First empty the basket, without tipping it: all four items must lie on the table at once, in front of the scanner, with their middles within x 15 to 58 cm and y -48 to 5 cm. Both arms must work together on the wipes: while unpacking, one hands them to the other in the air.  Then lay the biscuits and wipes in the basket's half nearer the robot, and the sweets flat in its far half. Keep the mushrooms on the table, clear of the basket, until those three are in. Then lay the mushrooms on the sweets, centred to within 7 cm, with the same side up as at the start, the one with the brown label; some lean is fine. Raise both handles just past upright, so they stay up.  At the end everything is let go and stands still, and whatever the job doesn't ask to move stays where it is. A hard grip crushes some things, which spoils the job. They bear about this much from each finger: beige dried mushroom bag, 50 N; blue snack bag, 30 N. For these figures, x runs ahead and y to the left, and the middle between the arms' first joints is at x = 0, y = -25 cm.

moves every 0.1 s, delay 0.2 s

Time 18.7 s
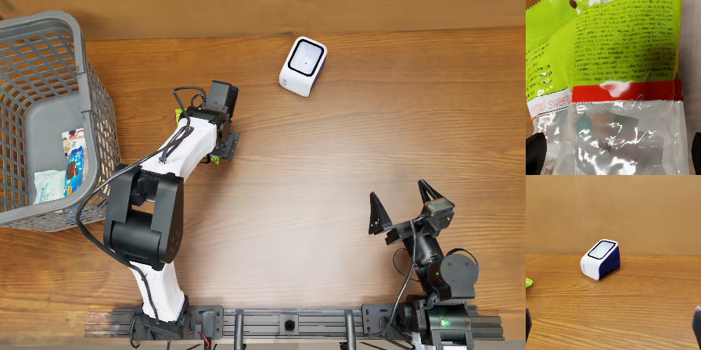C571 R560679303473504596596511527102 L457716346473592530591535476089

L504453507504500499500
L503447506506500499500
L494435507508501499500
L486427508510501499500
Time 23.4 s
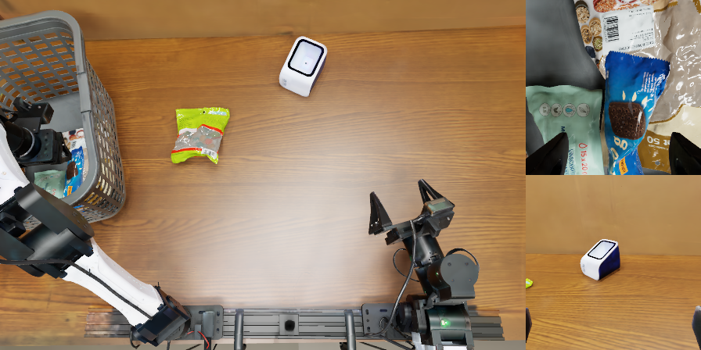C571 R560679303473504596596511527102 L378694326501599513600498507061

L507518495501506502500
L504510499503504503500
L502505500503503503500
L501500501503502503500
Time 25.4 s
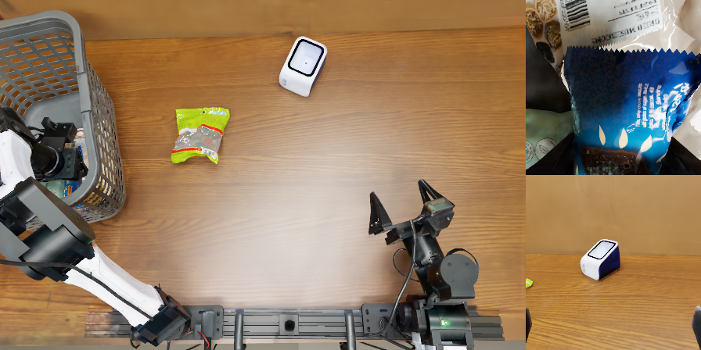C571 R560679303473504596596511527102 L381712324502599513600498501048

L500498500500500500494
L500498500500500500495
L500498500500500500495
L498493503500500500507
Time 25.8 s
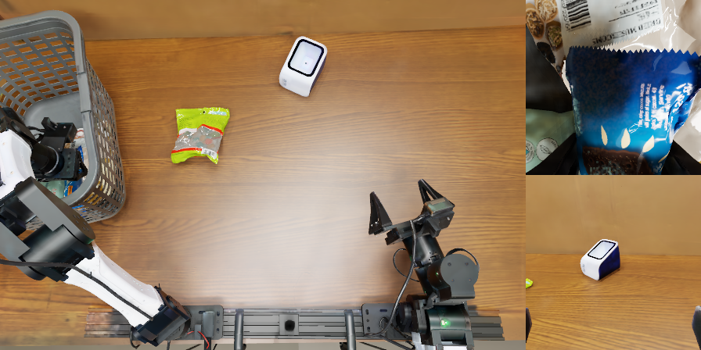C571 R560679303473504596596511527102 L381712324502599512600498500045

L496488505
L494481508
L493478510
L493472512
L493467513
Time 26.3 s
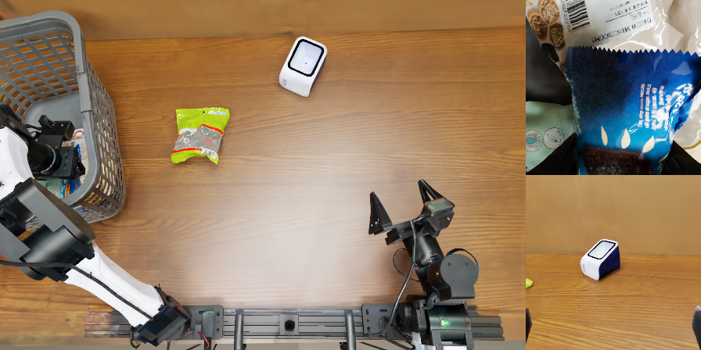C571 R560679303473504596596511527102 L380708324502599511600498500045

L494471513503500502500
L496478513503500501500
L498489510
L498494510
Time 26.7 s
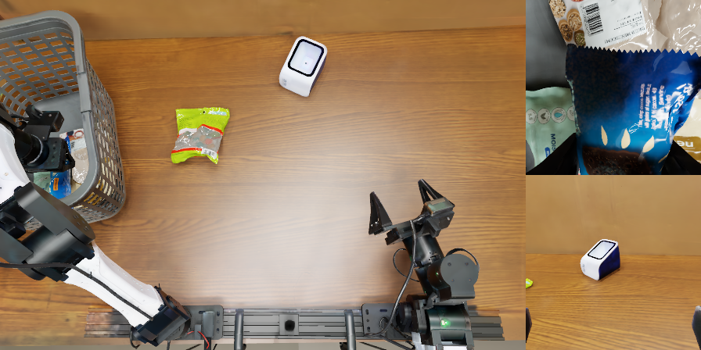C571 R560679303473504596596511527102 L379698325501599511600499500045

L498499510
L499500509
L499500509
L499500509
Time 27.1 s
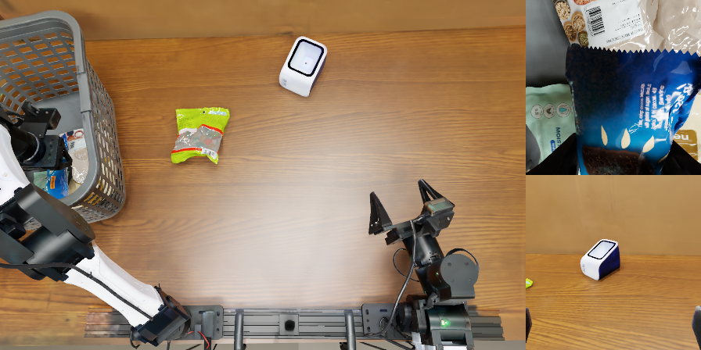C571 R560679303473504596596511527102 L379696325501599511600499500045

L500501508
L501500505
L501500503
L501499502
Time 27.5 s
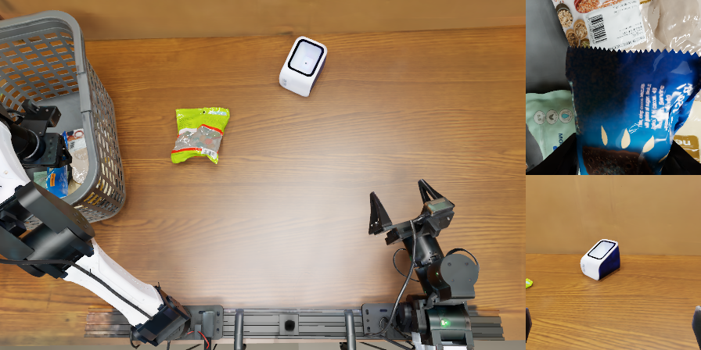C571 R560679303473504596596511527102 L379697326501599512600499500045

L501499502
hold
hold
hold
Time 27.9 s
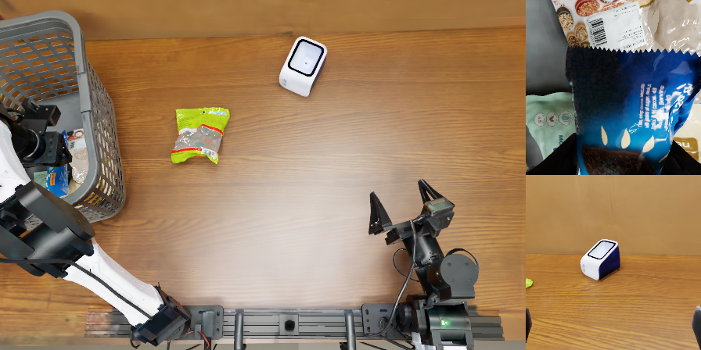C571 R560679303473504596596511527102 L379696327501599512600499500045

hold
L501490503501501502500
L501479507502503505500
L503457513506506510500
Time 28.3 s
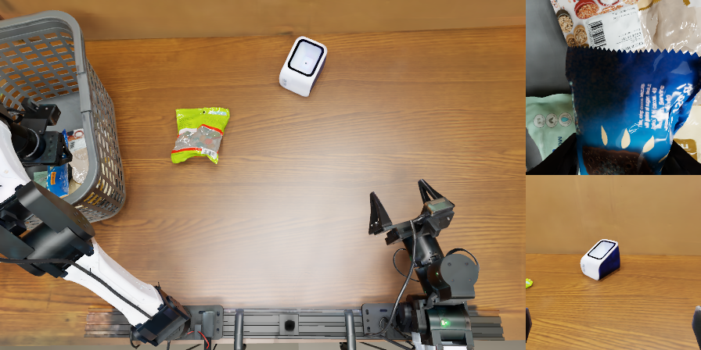C571 R560679303473504596596511527102 L379696327502599513600498500045

L504440515508508514500
L507424512510509518500
L508411510512510522500
L513404503513510523500
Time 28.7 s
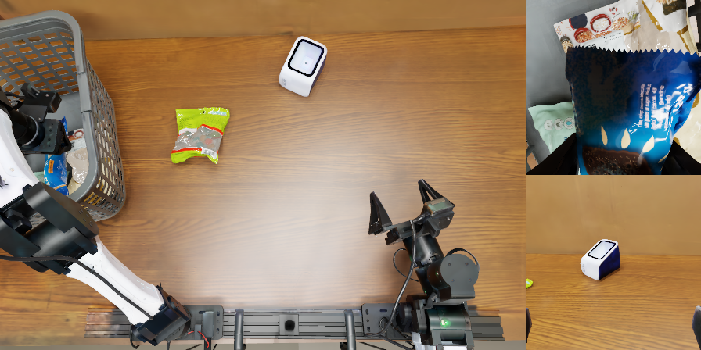C571 R560679303473504596596511527102 L382687332498599516600503495045

L517403498514510524500
L524409490513509523500
L529414485511508522500
L539423479509506520500
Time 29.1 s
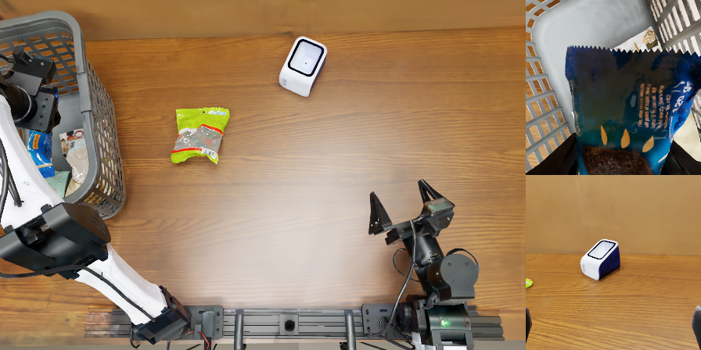C571 R560679303473504596596511527102 L388661336483594530596523485045

L544430475509505519500
L552448468506502516500
L555461463505498514500
L554488456501495509500
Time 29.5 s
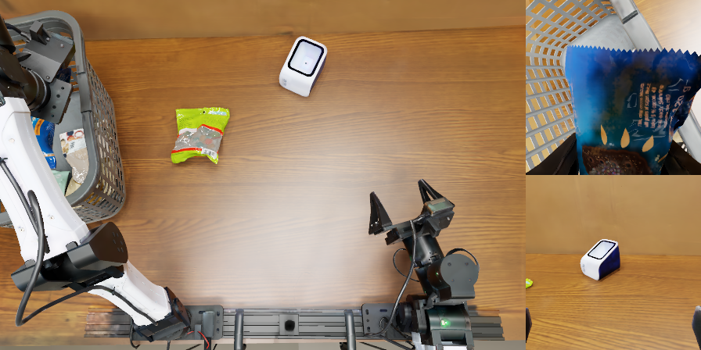C571 R560679303473504596596511527102 L405640333473587541589538476045

L550510454497493505500
L540530458493491501500
L534541464492490499500
L528554475491490496500
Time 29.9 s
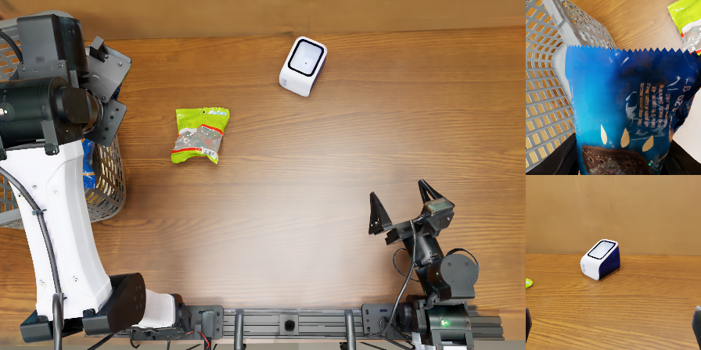C571 R560679303473504596596511527102 L429637321471586542586543472045

L527560485491491495500
L525565492491493493500
L526569494490495491500
L526570492489496489500
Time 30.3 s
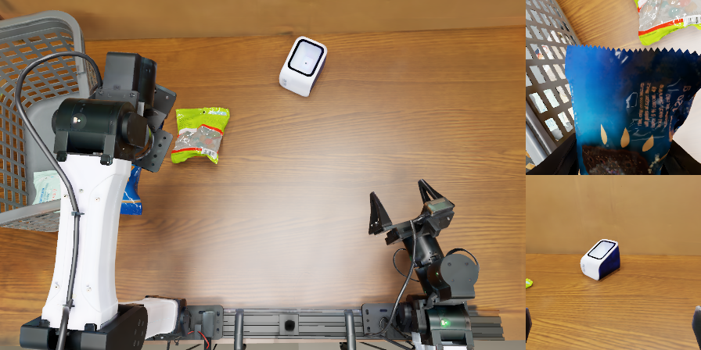C571 R560679303473504596596511527102 L441656316474592529589534471045

L527572491488497488500
L526576487486497487500
L526579482485497487500
L524576475484497488500
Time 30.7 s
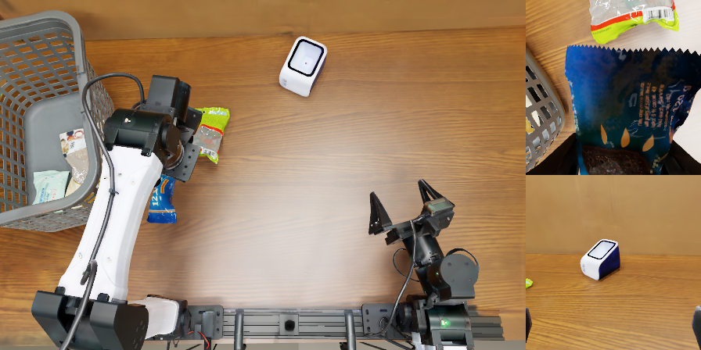C571 R560679303473504596596511527102 L450678316485597519593521470045

L523571471485497488500
L517562473488497491500
L512554475490498493500
L505545480493499496500
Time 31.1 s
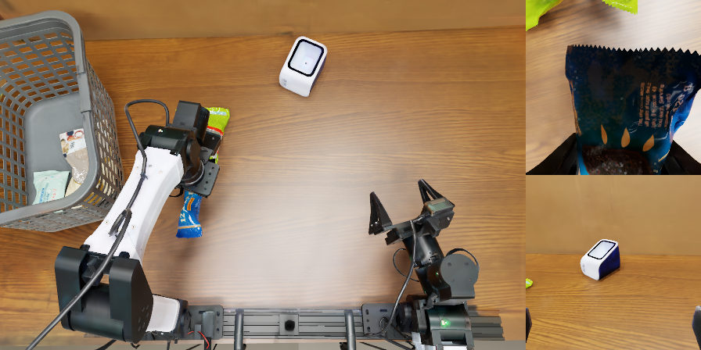C571 R560679303473504596596511527102 L458702311497600505596504471045

L501539483495499498500
L499531486496499500500
L497525487496499501500
L496521488497500501500
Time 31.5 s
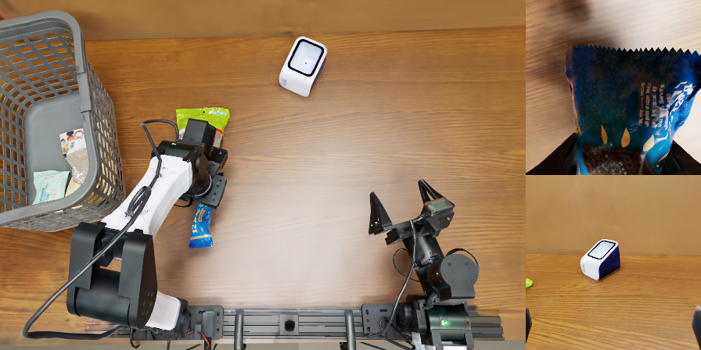C571 R560679303473504596596511527102 L461715309503600501596497472045

L496520488497500501500
L496515487497500501500
L496511487497500501500
L496508489
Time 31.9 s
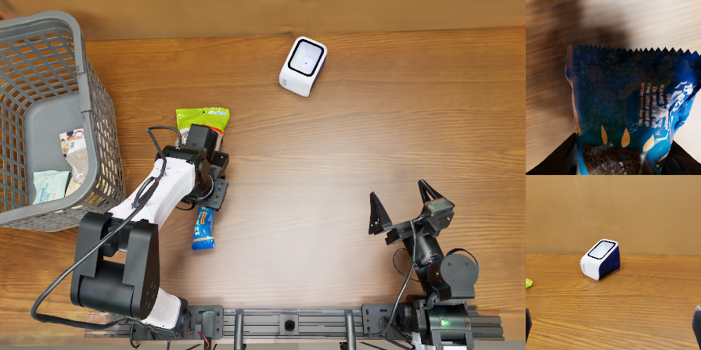C571 R560679303473504596596511527102 L461720308503600501596497472045

L496507490
L496507490
L496507489
L496505491
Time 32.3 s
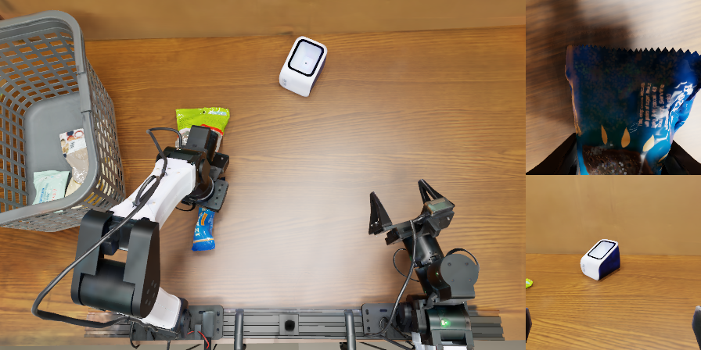C571 R560679303473504596596511527102 L461721308503600500596497472045

L497502496
L498500500500500501520
L498500500500500501520
L498500500500500501511
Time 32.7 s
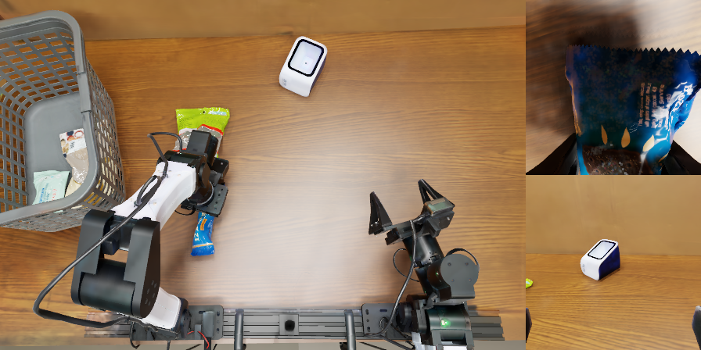C571 R560679303473504596596511527102 L461723305503600498596497472050

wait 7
L501493504
L502486508
L502475512
L503466518504500499500
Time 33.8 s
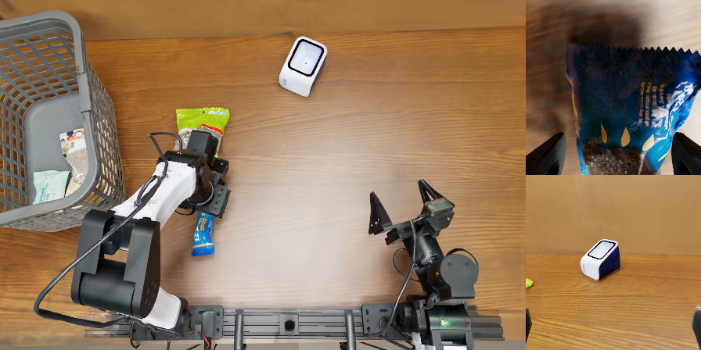C571 R560679303473504596596511527102 L461723304502600496596497472064

L501458517506499499500
L500450517508497499500
L496437527513491499500
L492430535517485500500
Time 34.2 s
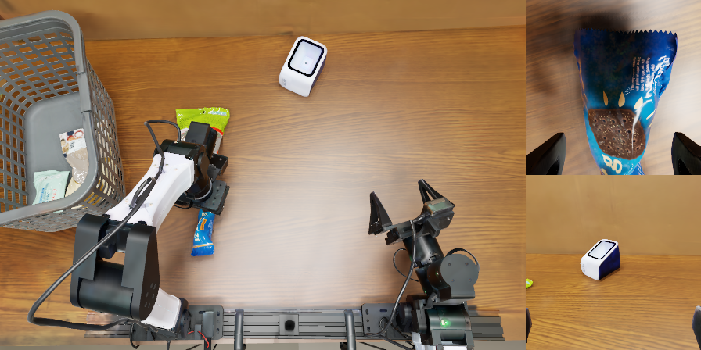C571 R560679303473504596596511527102 L461715305502600493596496472064

L486422538519478500500
L482418534519475500500
L479415528520473500500
L477414523521472499500
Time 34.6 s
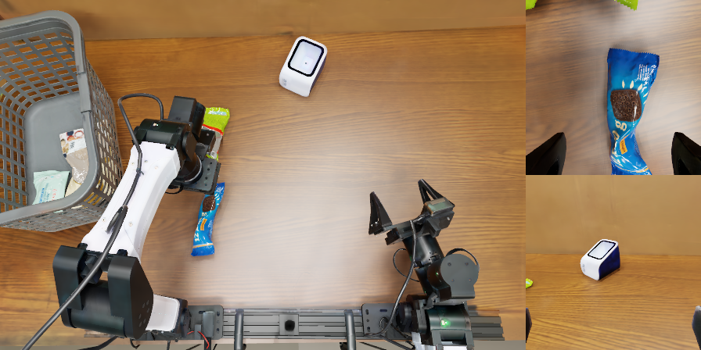C571 R560679303473504596596511527102 L458694312501600504599499485064

L473414519522472499500
L469414517522472499500
L464417516522473500500
L460419517522473500500
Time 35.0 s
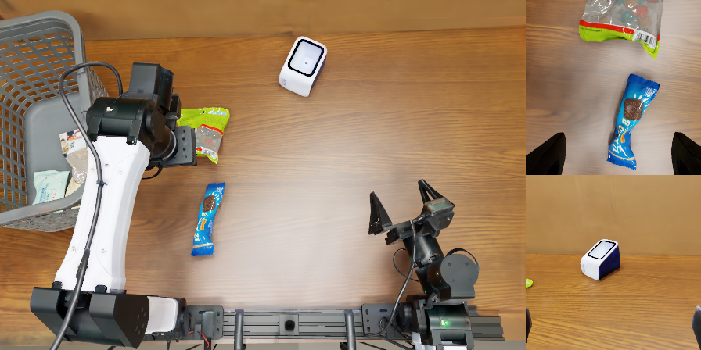C571 R560679303473504596596511527102 L450669318498598521599499512064

L449435519519472499500
L440451521516471498500
L430476519511471496500
L426489517508472495500
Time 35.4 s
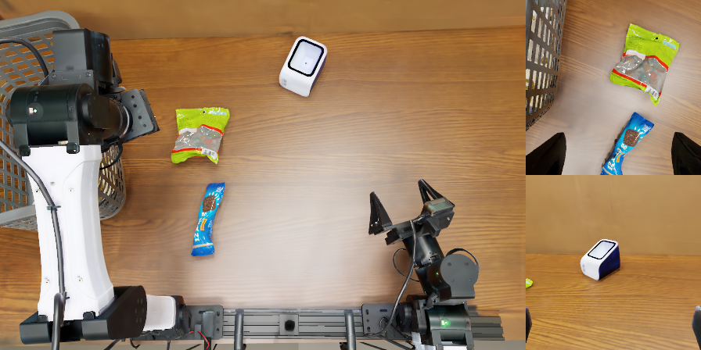C571 R560679303473504596596511527102 L436644323489590541592493539064

L425501513507473493500
L427508513506475492500
L432521512504477491500
L436529515503477491500
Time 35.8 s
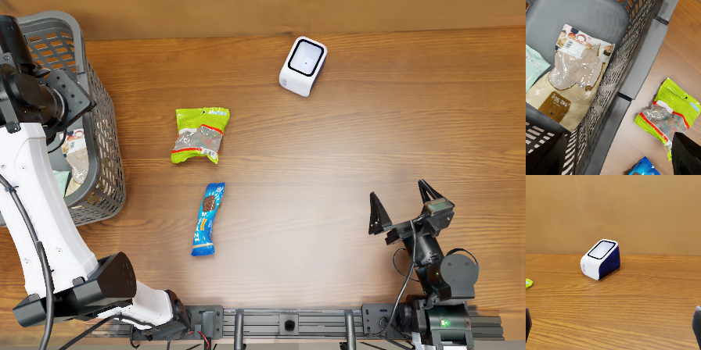C571 R560679303473504596596511527102 L409642326478588541573487567064

L446542519500478492512
L452551522498478492512
L464561524494478494515
L472569523491478495509
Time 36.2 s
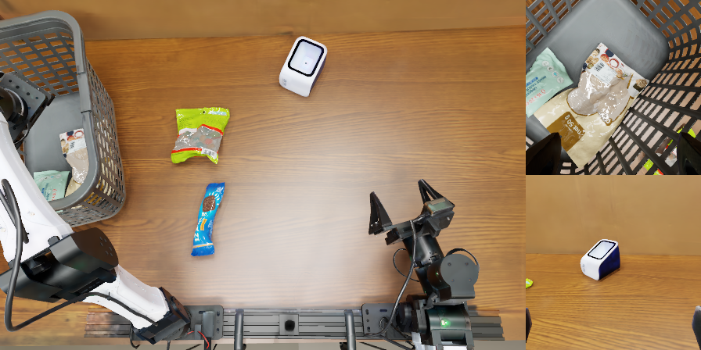C571 R560679303473504596596511527102 L388654331474590535553482583073

L479574522490478498513
L484577519489479500509
L492570515489481501511
L496563512489484502507
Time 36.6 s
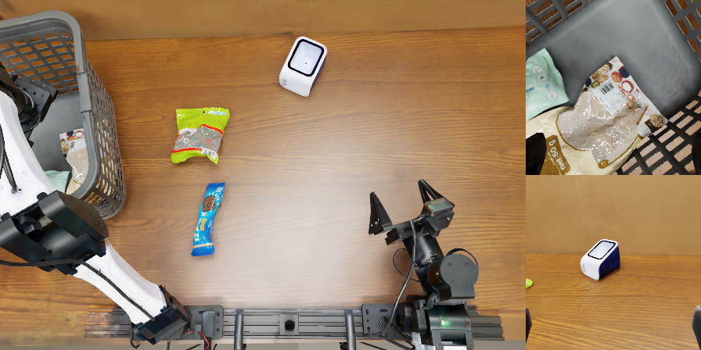C571 R560679303473504596596511527102 L378676339473594522534488593091

L496546507492487503506
L496534505494489504500
L497519502497493503500
L498511501498495503500
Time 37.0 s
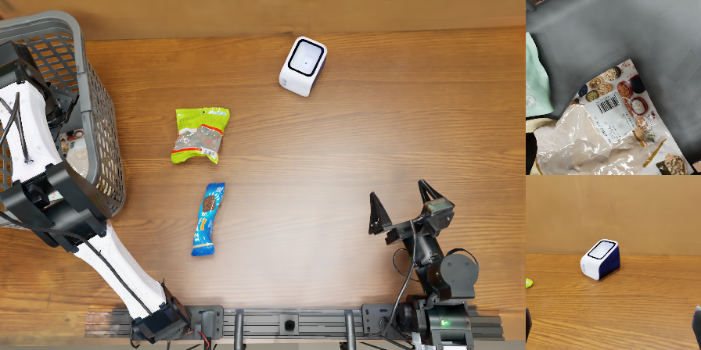C571 R560679303473504596596511527102 L377695343471595508521498598101

L499507501499497502500
L500507501
L501507501
L502507501
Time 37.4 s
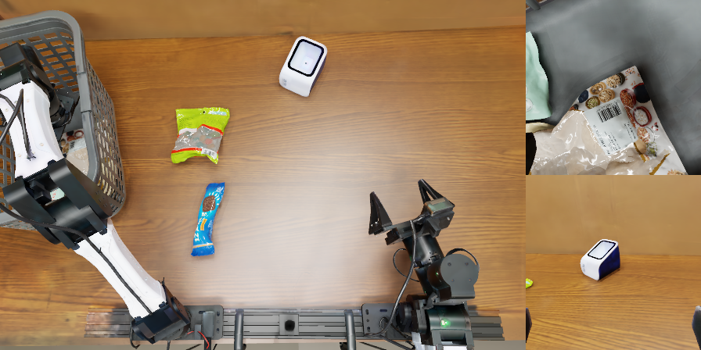C571 R560679303473504596596511527102 L376697343468595506516499599102

L502506501
L501506500
L500504500
L500503500
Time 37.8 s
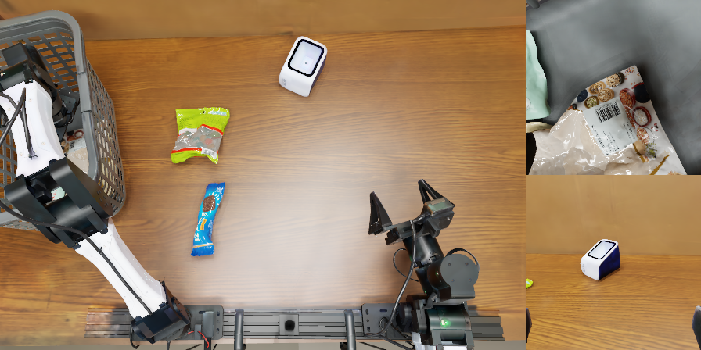C571 R560679303473504596596511527102 L377698343467594505515500599102

L500501500
hold
hold
hold
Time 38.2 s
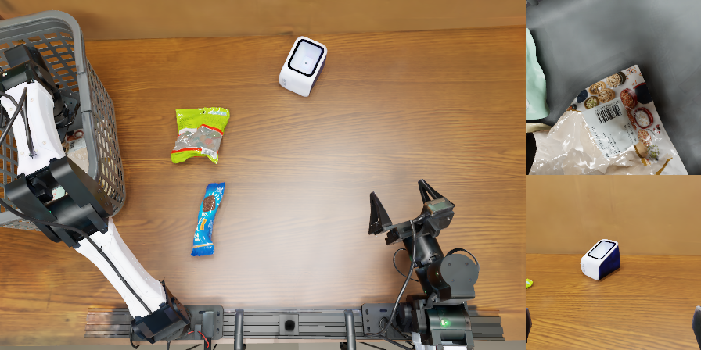C571 R560679303473504596596511527102 L377699343467594505515500599102

L497509500
L494518499
L492528497
L490533495
L491534495
L491532493497501498500
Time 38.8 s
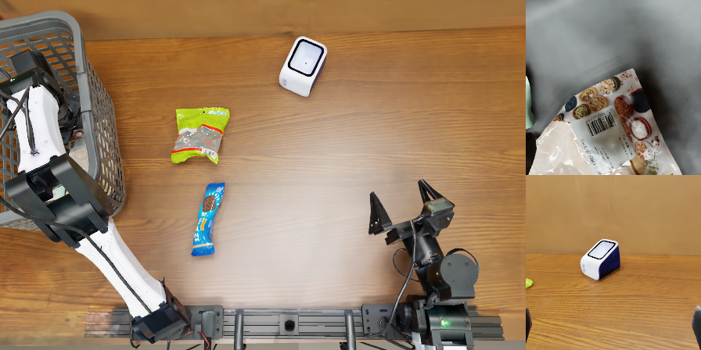C571 R560679303473504596596511527102 L376705345467594507515498599102

L492524494
L493517496
L495514497
L496513497
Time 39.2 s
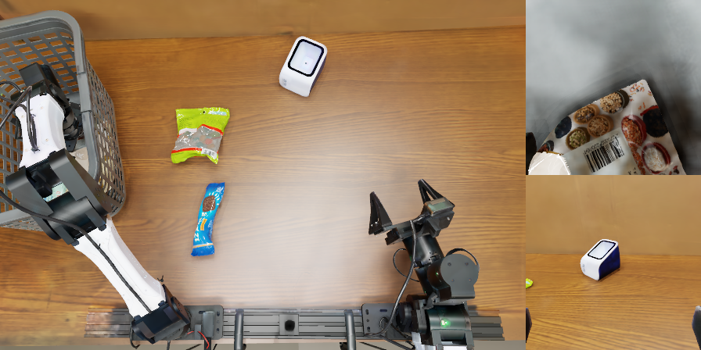C571 R560679303473504596596511527102 L374714344467594505515500599102

L498513497
L499512497
L500512497
L500512497
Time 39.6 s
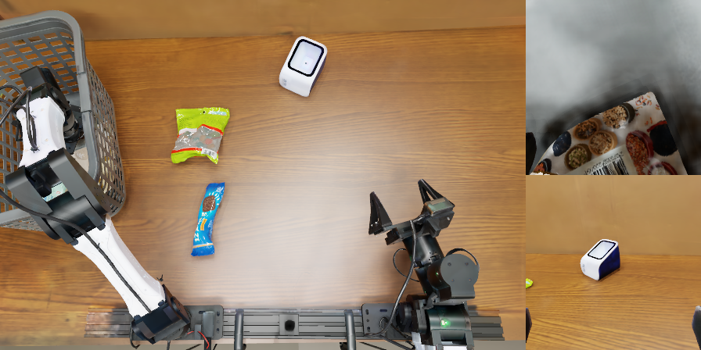C571 R560679303473504596596511527102 L373716344466594505515500599102

L500510497
L501509497
L501508497
L501508498
